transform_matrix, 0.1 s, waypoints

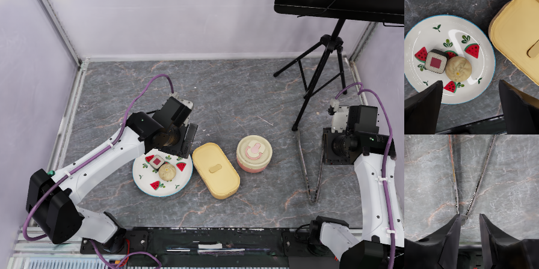R 215 -333 155, 47 0 -88, 1 -100 1, 25. L 249 118 156, 46 -14 -88, -32 -95 -2, 66. Camera -169 7 969, 49 3 -87, 1 -100 -3
right matrix: 0.884 0.013 0.468 0.215 0.014 -1.000 0.001 -0.333 0.468 0.006 -0.884 0.155; gripper: 0.025
left matrix: 0.830 -0.319 0.457 0.249 -0.289 -0.947 -0.137 0.118 0.477 -0.018 -0.879 0.156; gripper: 0.066

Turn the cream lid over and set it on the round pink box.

right matrix: 0.879 0.009 0.476 0.216 0.006 -1.000 0.007 -0.333 0.476 -0.004 -0.879 0.155; gripper: 0.024
left matrix: 0.840 -0.304 0.449 0.240 -0.275 -0.952 -0.132 0.163 0.467 -0.013 -0.884 0.156; gripper: 0.067
